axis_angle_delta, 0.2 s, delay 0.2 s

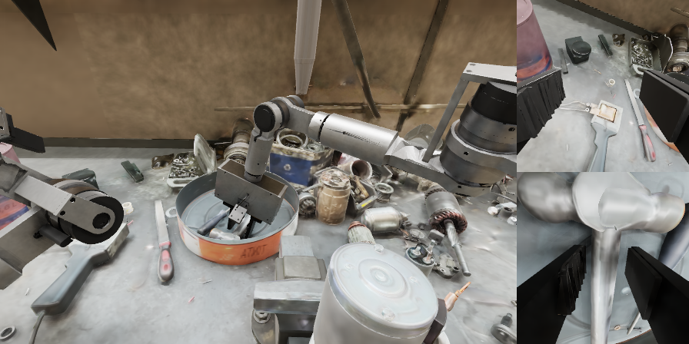R 664 38 29, 15 19 -97, 42 88 24, 38. L 596 419 264, 78 1 -62, 20 -95 24, 72. Base. Camera 208 4 441, 87 -2 -49, -2 -100 1

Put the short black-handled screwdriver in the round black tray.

right position: -1.7 -2.8 6.6; rotation: -0.26 0.27 0.93 0.4; gripper: 3.6
left rotation: 0.19 -0.73 -0.65 0.1
base: 0.0 0.0 0.1
